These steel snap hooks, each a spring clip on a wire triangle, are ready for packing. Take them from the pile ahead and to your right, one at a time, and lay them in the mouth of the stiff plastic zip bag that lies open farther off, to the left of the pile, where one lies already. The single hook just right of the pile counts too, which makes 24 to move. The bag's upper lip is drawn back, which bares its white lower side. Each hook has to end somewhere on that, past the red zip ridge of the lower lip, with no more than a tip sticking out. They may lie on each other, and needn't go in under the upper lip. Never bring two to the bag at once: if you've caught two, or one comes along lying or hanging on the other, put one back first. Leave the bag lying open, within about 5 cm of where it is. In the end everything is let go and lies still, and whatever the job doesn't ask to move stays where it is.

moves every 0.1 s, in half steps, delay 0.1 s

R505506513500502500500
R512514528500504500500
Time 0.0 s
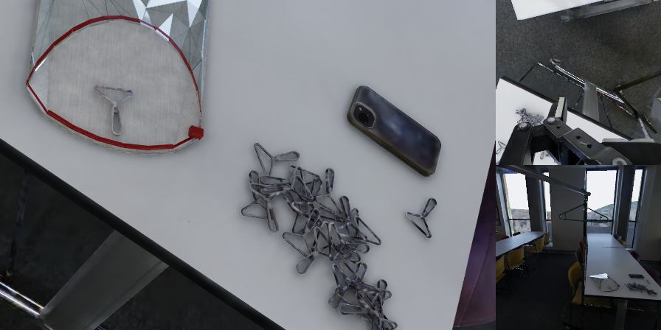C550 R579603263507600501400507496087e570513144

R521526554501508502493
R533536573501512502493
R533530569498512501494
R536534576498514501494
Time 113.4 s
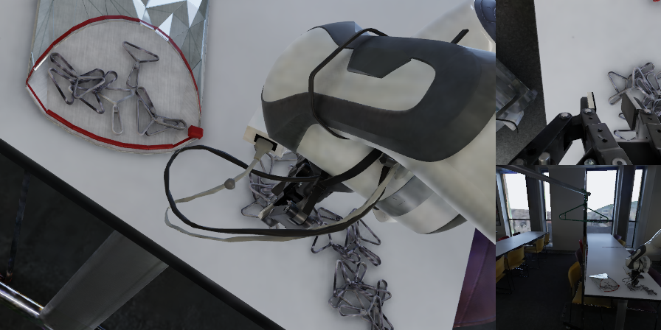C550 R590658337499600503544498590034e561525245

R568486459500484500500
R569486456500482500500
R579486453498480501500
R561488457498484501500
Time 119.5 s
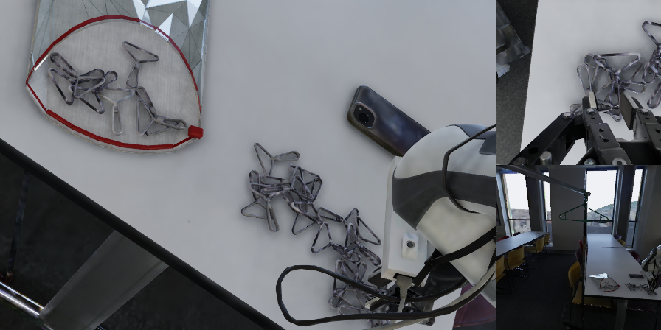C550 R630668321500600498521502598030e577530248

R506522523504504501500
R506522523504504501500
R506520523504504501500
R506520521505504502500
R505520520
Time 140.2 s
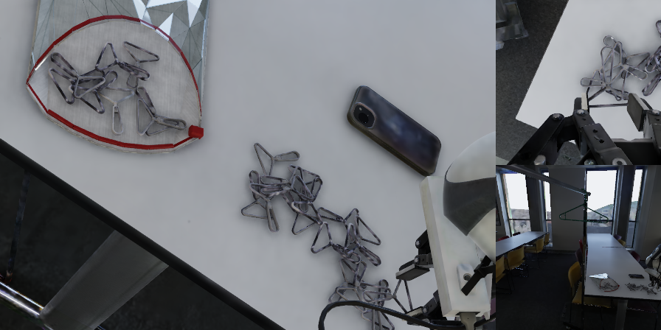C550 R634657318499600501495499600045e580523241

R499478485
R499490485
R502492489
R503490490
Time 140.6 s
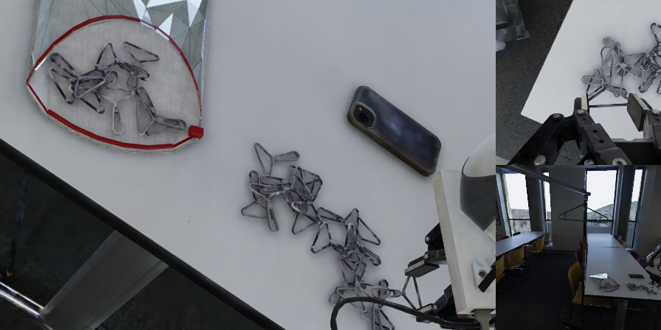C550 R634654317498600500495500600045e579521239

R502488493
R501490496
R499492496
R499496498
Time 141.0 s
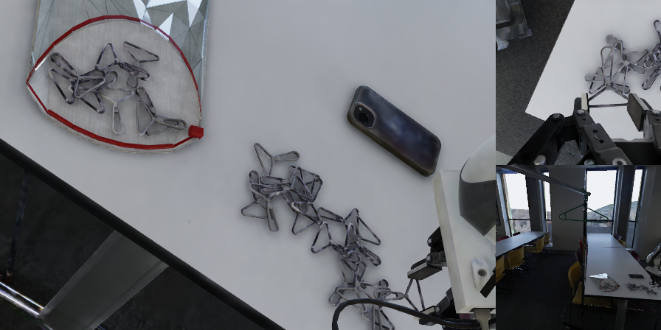C550 R634654316500600499497501600045e579520238

hold
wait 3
R486502509503496501490
R474502516
R448504532503490501490
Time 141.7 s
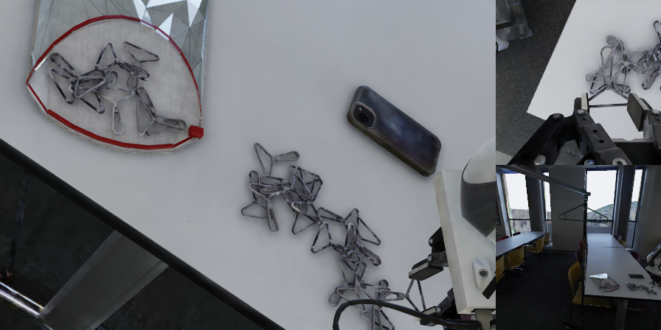C550 R633653316500600500497500600045e579520238

R428504543504488501490
R437504537504490501490
R434504543504490501490
R435504544506490498490
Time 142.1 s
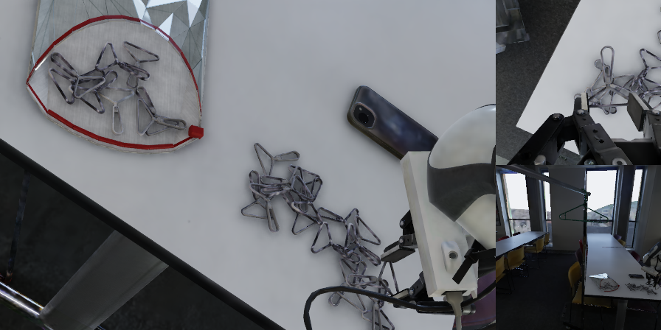C550 R624654320499600500491500600045e576520238

R429504551506488498490
R423504557508488497490
R420504561508488499490
R420506562508488499490
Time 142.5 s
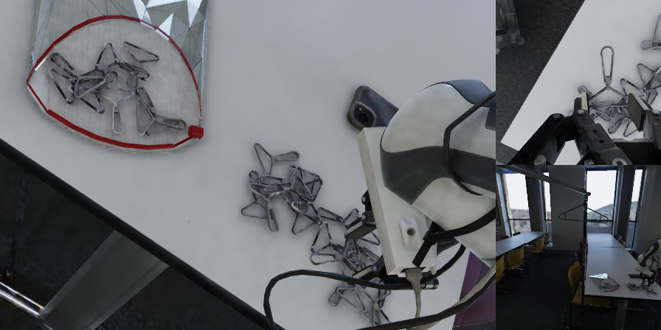C550 R612654326499600500485499599045e572520239

R447506549506490498490
R450508550506490498490
R446512556506490498490
R433514562506488498490
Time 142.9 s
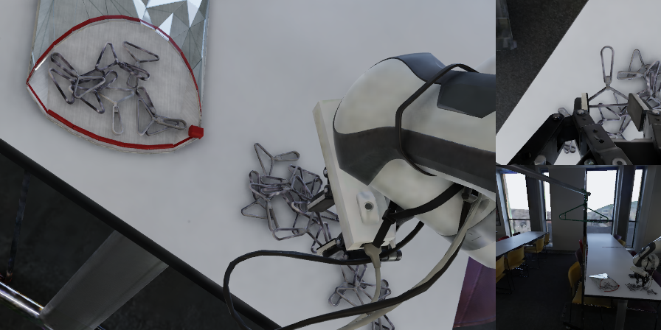C550 R601653331499600502479498598045e569520240

R449516554506492498490
R446520557506492498490
R443522561506490498490
R435522568506488498490
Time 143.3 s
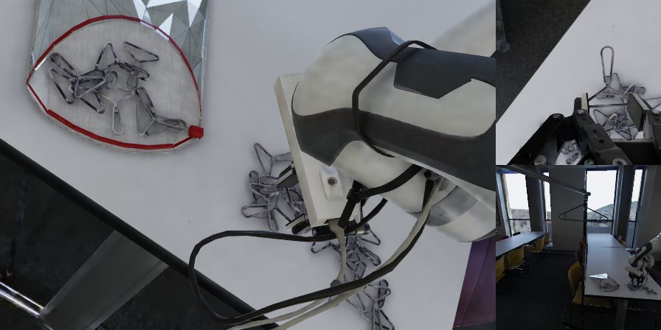C550 R591653336499600503474497597045e566521240

R451522558506492498490
R446524562506492498490
R443524565506490498490
R432524571506488498490
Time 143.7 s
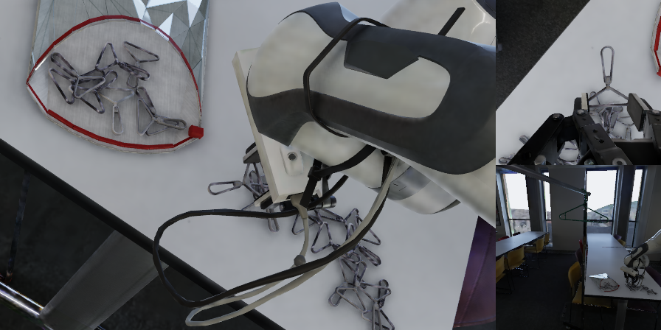C550 R582653341499600505469495595045e563523243

R448524561504492499490
R446526564504492499490
R443528567504490499490
R433530575504488499490
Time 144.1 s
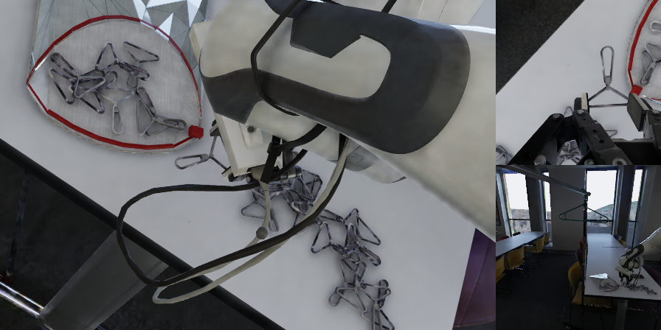C550 R572654348500600506464494593045e560526245

R448528561502492499490
R449538565502492499490
R450546569500492500490
R450552573500492500490
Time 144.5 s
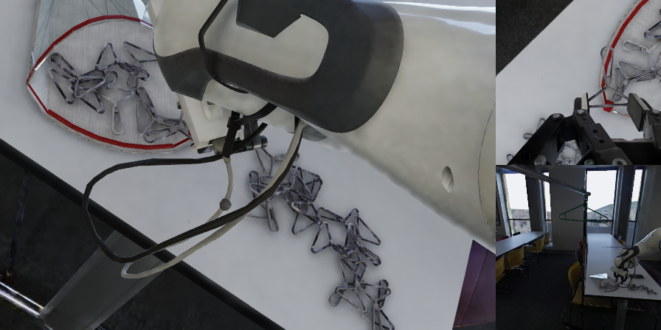C550 R564655355500600508459492591045e557530249

R462570571
R476588568
R490582561
R497572556
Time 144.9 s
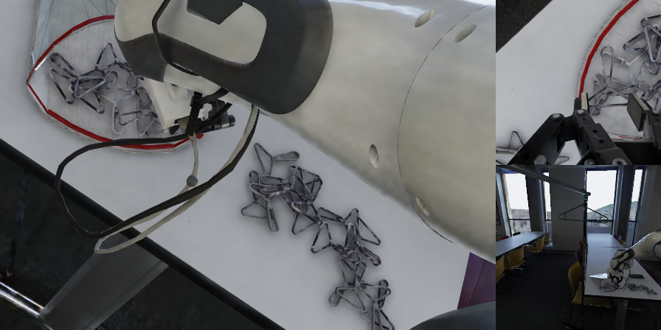C550 R558662362500600508456493590045e555538254

R499552545
R499538534
R501528525
R500522519
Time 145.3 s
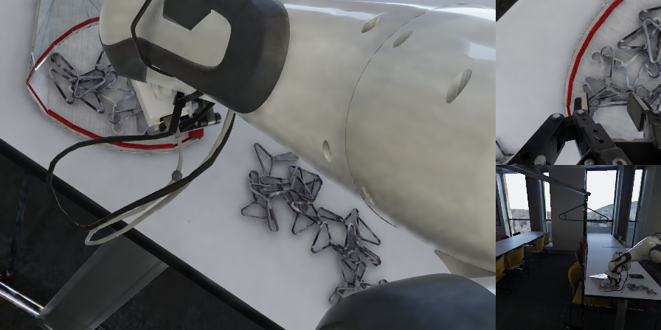C550 R558668366501600509456493589045e555544258

R499520515499502504514
R498518513499502504510
R498518511499502504510
R498516511
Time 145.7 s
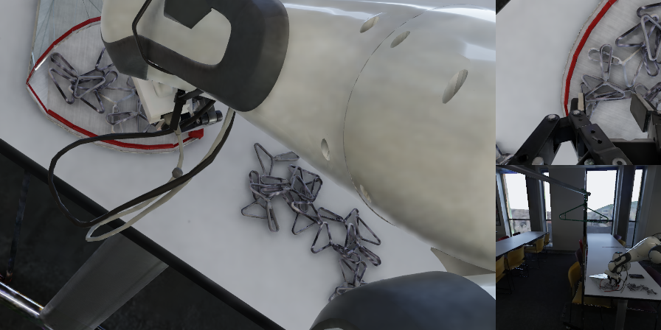C550 R558668367501600509456493590054e555545259

R496498508
R496480501
R498452484501498502500
R503430467
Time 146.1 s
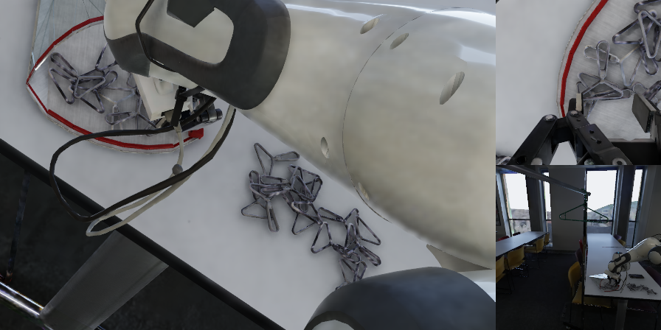C550 R558669368500600509456492590055e556546259

R528430448498488501500
R554436432496480499500
R574448422495474498500
R587464422495470498505
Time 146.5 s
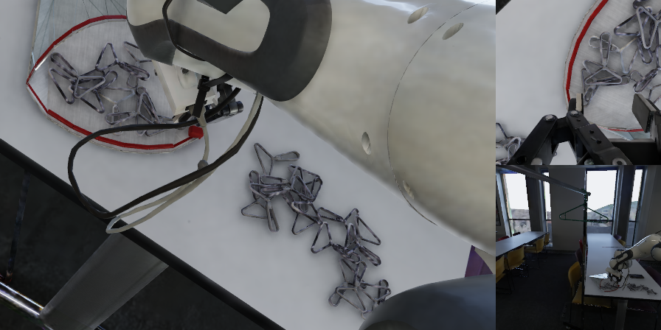C550 R562661366500600509453492588055e558541257

R588474424496468499505
R585480429496466499500
R556484444498472501500
R556486450498472501500
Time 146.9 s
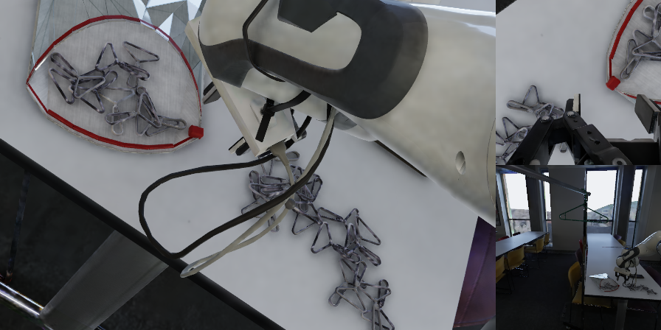C550 R575659360500600506444495583061e563536254

R560488453499470498500
R572488453499468498500
R556488461499474498500
R561488461500474500505
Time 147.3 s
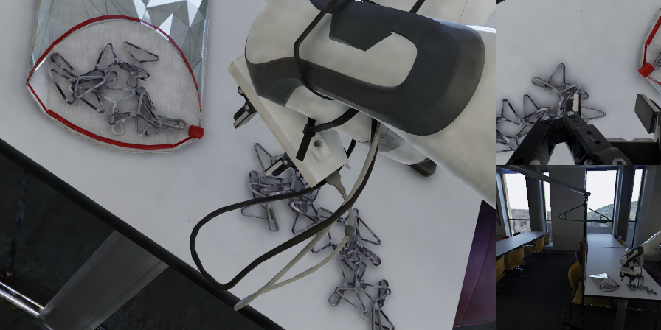C550 R588659355500600504434497575061e569534252

R565488462500470500505
R574488459498468501500
R557488463500474500500
R559488462498474501507
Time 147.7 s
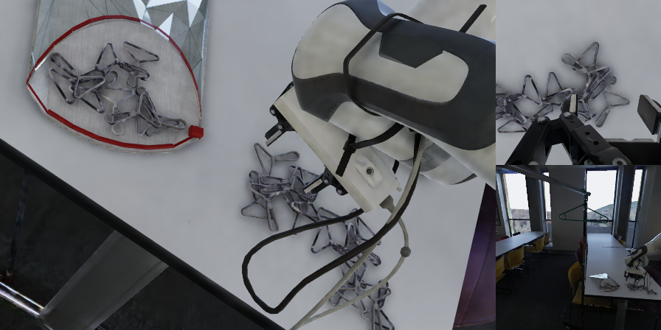C550 R597659353500600504427498568066e573534252

R561488461497470499507
R572488457497468499505
R553488464498474501500
R557490465498474501500
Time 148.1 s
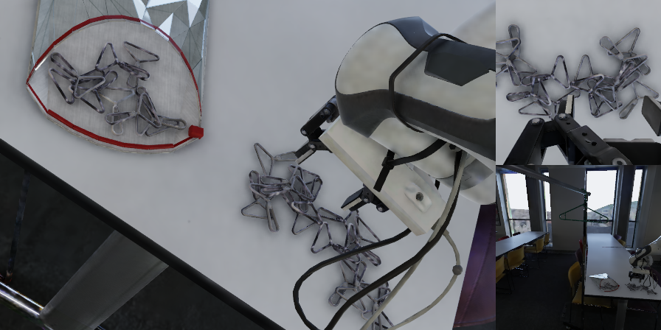C550 R610660349500600503419499559073e578533251

R560490466498472501500
R564490466498470501500
R552490473498474501500
R545490478498476501500
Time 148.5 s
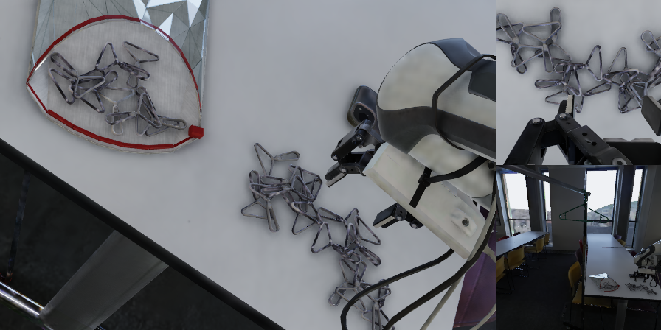C550 R621660345500600501413499550072e583533250

R536490483498478501500
R531492487498480501500
R529494487500482500500
R526498489499484498500
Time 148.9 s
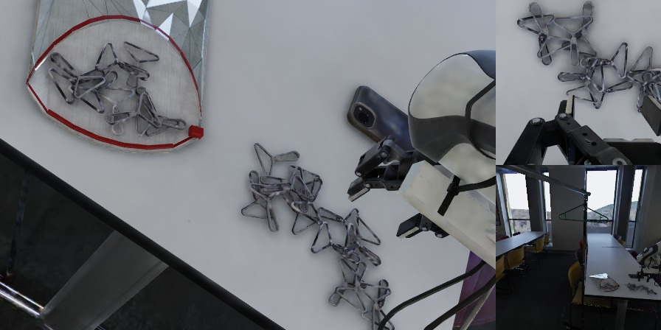C550 R627659343499600500410499544072e586533249

R516500492499486498500
R513500493500486500500
R513500495500486500500
R515500495498488501500
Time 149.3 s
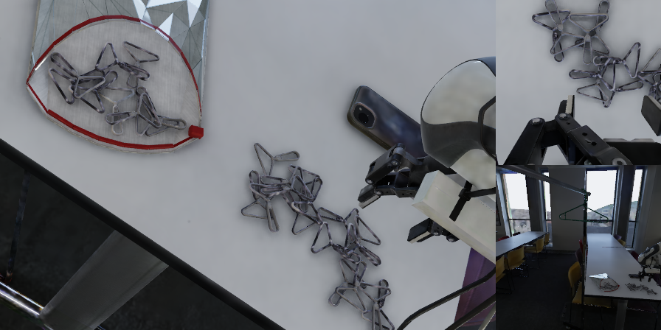C550 R630659342500600500408500540072e588533248

R519500493498488501500
R516502496500488500500
R510502499500490500500
R504502499500490500500
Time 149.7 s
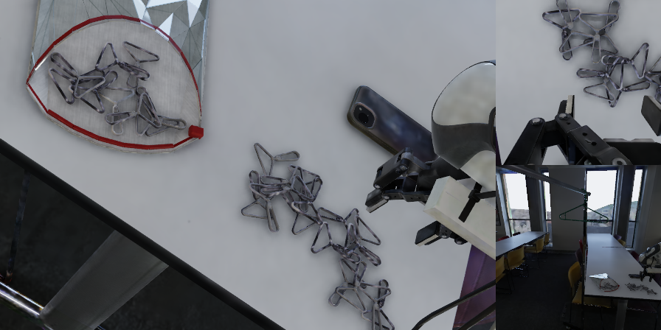C550 R633659341500600500408500538072e589534248

R500502500500492500500
R500502500500492500500
R500502500500492500500
R502500499500494500500
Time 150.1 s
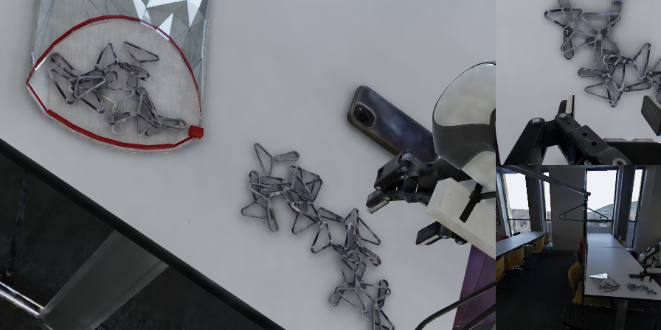C550 R633659341500600500407500537072e589534248

R502500499
hold
hold
hold
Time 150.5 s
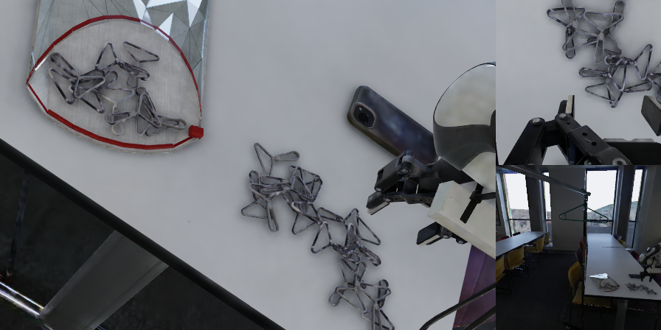C550 R633659341500600500406500535072e589534248

hold
R497510497
R498520494
R497534492
R497546491
R497552492
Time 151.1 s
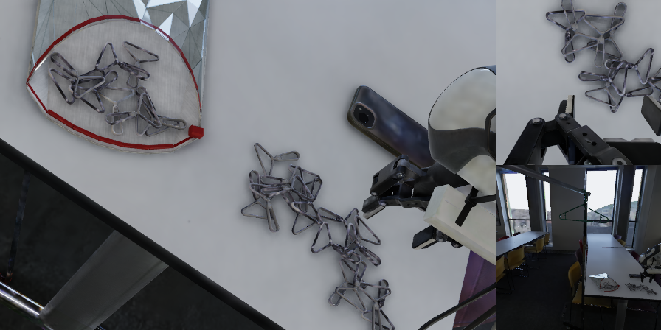C550 R633661340499600498406500534072e590535249

R499550496
R499544498
R500534500
R501528502
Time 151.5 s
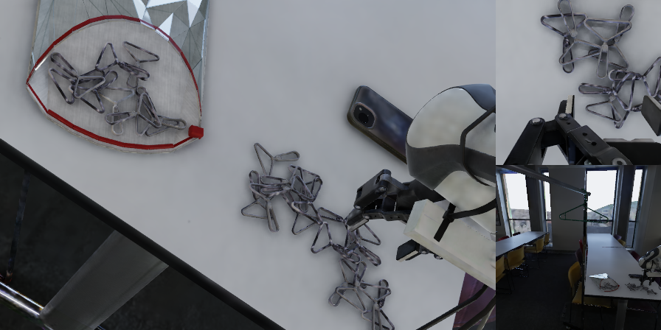C550 R632669339499600497406500534072e590538251

R501522502
R501516504
R501516504
R501518504
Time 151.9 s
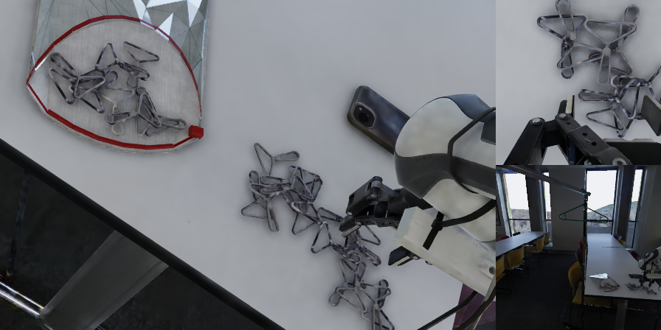C550 R632672338499600497406500534072e591540252

R502516506
R504514505
R504510505
R505506507
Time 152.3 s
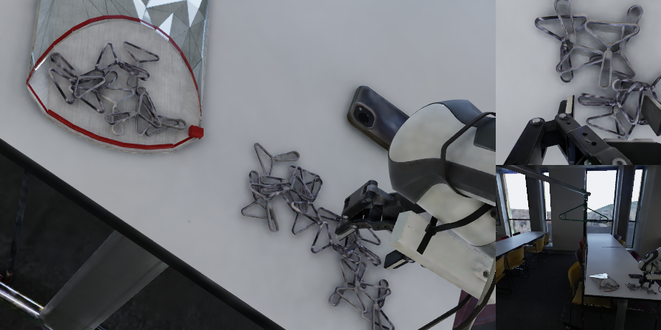C550 R632674338499600497406500534072e591541252

R503504508
R503502508
R503502508
R503502508
R502502506
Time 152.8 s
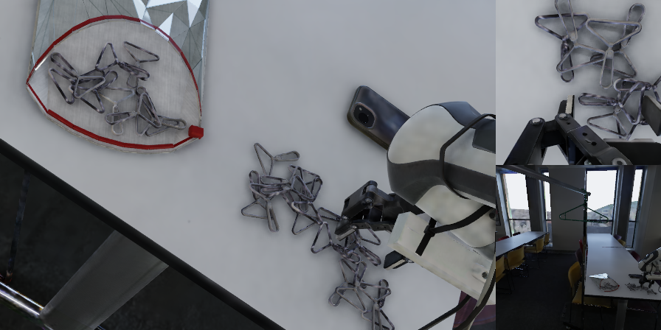C550 R632674339499600498406500534072e591541253

hold
hold
hold
R497500497
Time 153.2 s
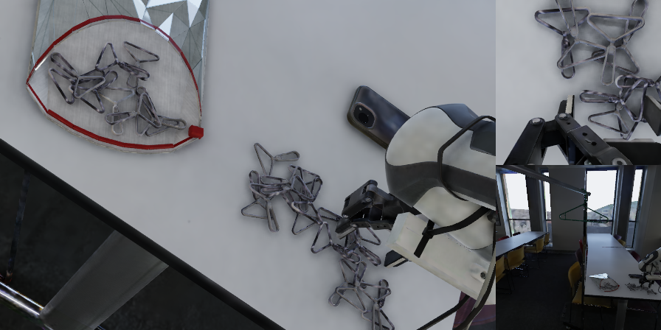C550 R633675339500600499406500534072e591541253

R497500497
R497500497
R497500497
R497500497
hold
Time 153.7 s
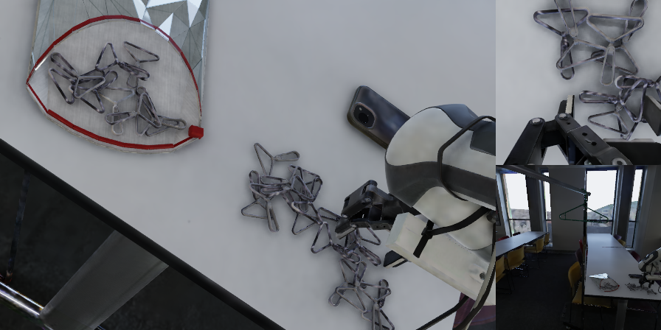C550 R633675339500600500406500535072e591541253

hold
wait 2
R500496500500500500460
R500496500500500500460
R500496500500500500460
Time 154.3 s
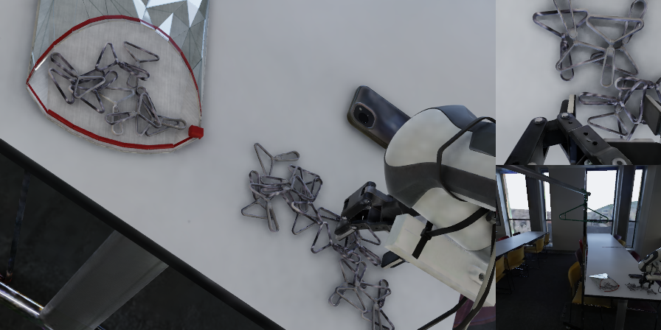C550 R633675339500600500406500535066e591541253

R497498499500500500460
R497498499500500500460
R499498498500500500460
hold
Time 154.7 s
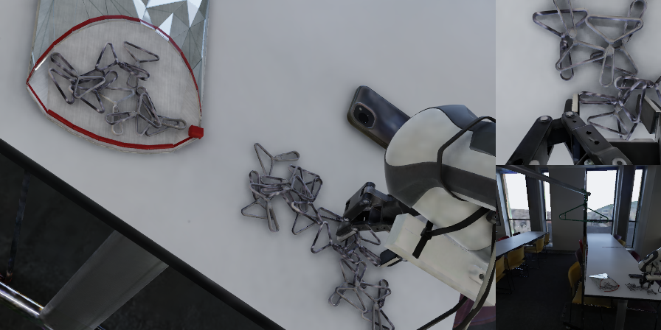C550 R633675339500600500406500535062e591541253

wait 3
R499490498
R499484498
R499468498
R499456498
R494442500
R487430500
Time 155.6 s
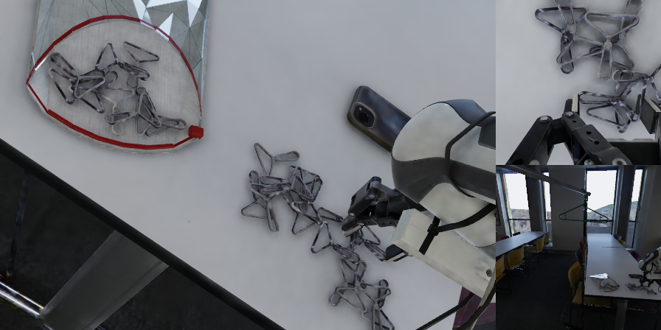C550 R633671340500600501406500535062e591539251

R472428510
R458428519
R450438526
R451448528494504500490
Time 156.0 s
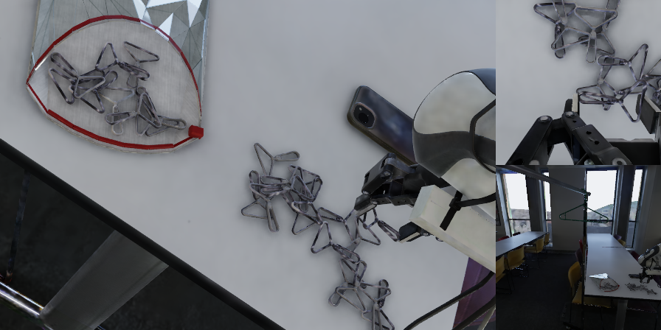C550 R630661343500600502406499533062e588535249

R467468520494506500490
R485484512495506498490
R501494504495506498490
R506500500495506498490
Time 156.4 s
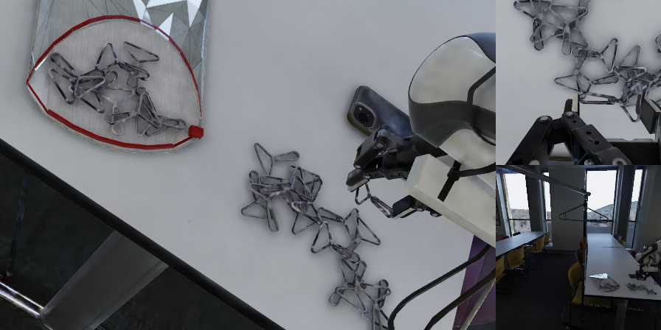C550 R623656346499600502405498532062e585532248

R508500499493506498490
R508500499495506498490
R509500501495504498490
R510500503
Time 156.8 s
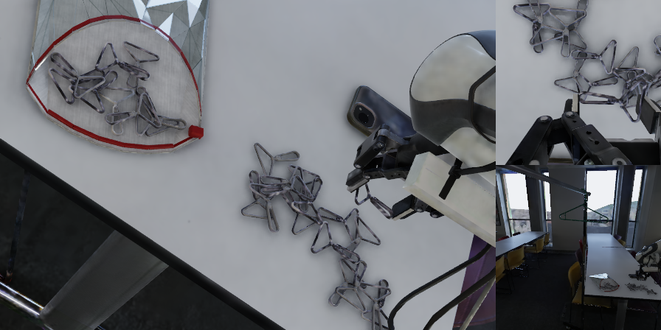C550 R623656346499600501406498534062e585532248

R508502504
R506506504
R504508505
R501508504
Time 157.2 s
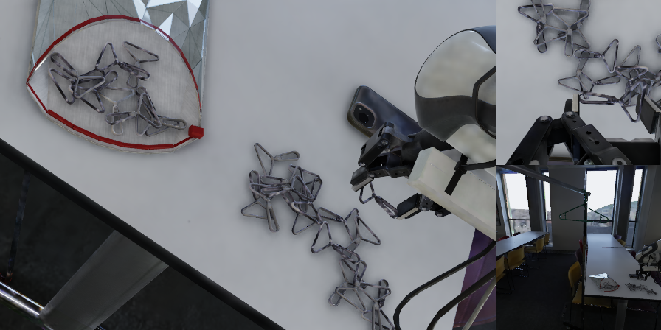C550 R624655346500600500406500535062e585533248

R501506502
hold
hold
hold
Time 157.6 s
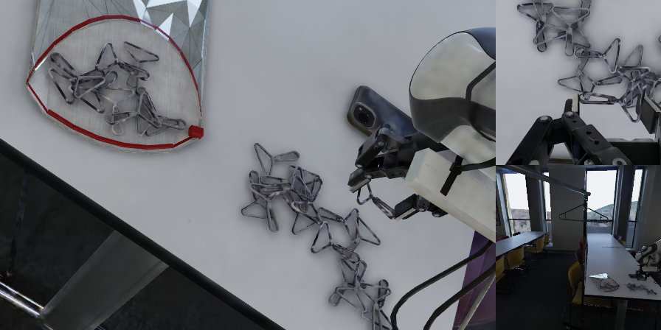C550 R625656346500600499406500534062e585534249

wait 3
R484498504503500501490
R469498509504500501490
R442500516509498501490
R419500523513498502490
R430500517511498502490
R422498513513498502490
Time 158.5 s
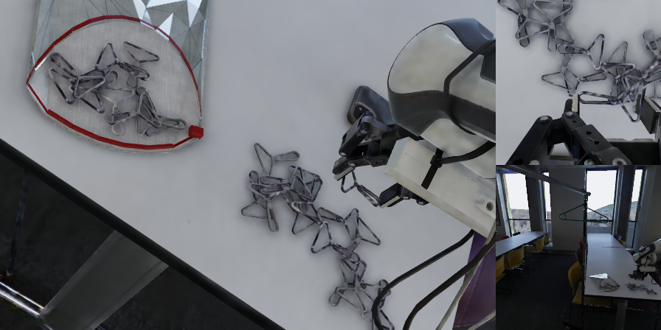C550 R618656349501600502406500533062e583534250

R419494512514498503490
R411492513516498503490
R403490513516498503490
R398490513516498503490
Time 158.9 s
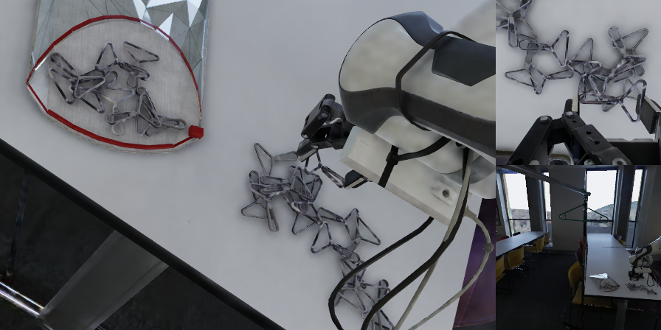C550 R608658353501600506405499531062e580533250

R397490514517498505490
R427490505514500503490
R431490503514500503490
R427488505514500503490
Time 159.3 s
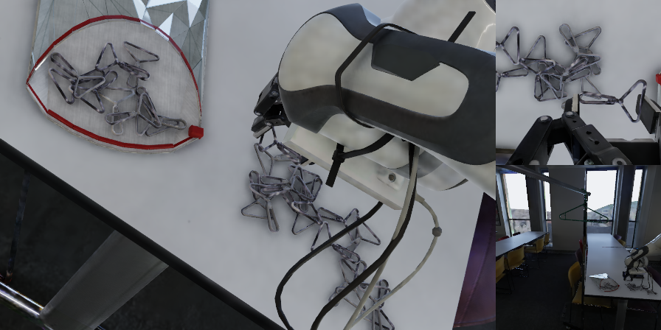C550 R593658358500599513404497529062e574532251

R414488509516498503490
R431488503512500504490
R427490505512500504490
R427490509514500503490
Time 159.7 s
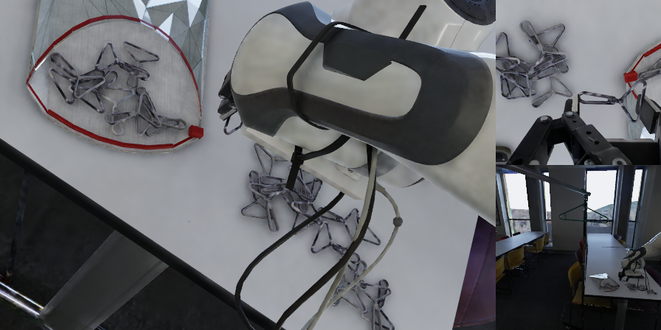C550 R582658361500598519404495527062e571532251

R418492514516498503490
R437492508511498502490
R434498513511498502490
R433500522513498502490
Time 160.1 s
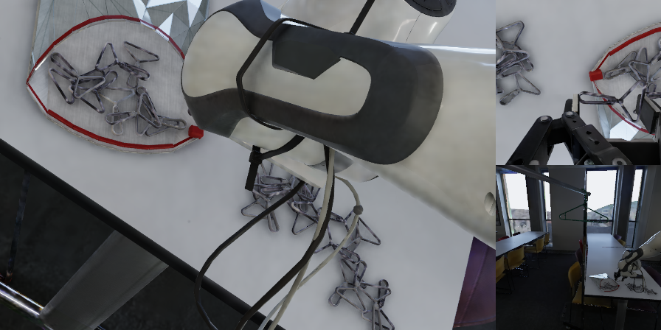C550 R571657364499597524404493525062e567533251

R426504531515498501490
R422520538515498501490
R424532548515498499490
R439536554513500500490
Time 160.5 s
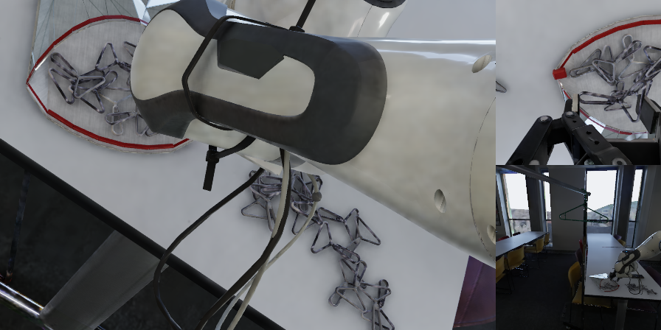C550 R559658368498596529403491523062e562534252

R465554555510500499490
R487568553508502499490
R504562547506502500490
R511550543
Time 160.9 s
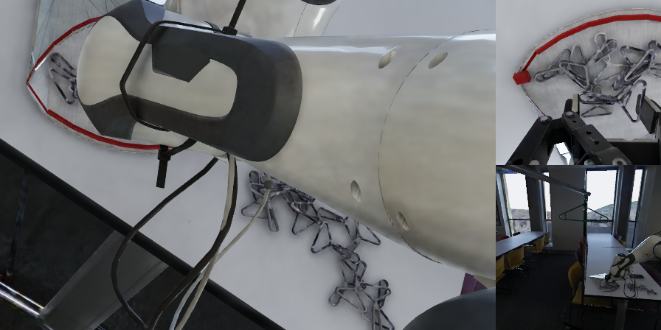C550 R552665373498595532403491522062e558541256

R510532533
R507518525
R505508520
R505504513
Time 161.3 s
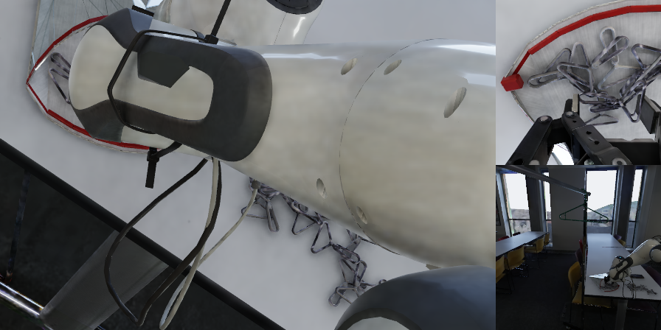C550 R552670376499595532403491522062e558547260

R506502511504500501514
R505500509504500501510
R505500509504500501510
R506500506
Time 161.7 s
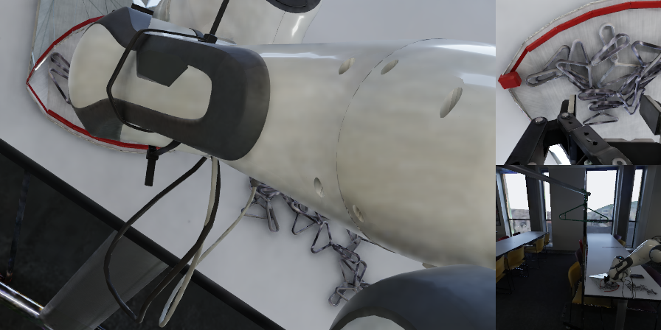C550 R552670377499595532403491522071e558547260

R507486502
R505472496
R506448476
R509422459498500501500
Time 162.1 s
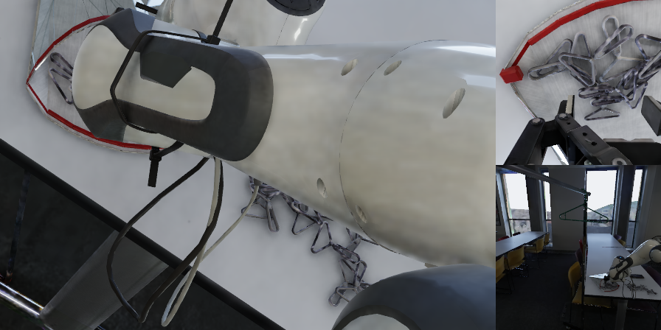C550 R553669378499594534403491522072e559546260

R530424436494498500494
R551434416489496500494
R566452400485494499500
R551468412485492499500
